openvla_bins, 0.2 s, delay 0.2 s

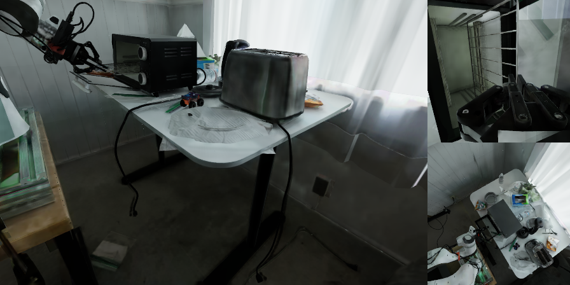R -438 -295 822, 64 28 72, -46 88 7, 9. Camera 243, 3 -88 -48

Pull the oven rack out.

126 129 126 128 128 128 1
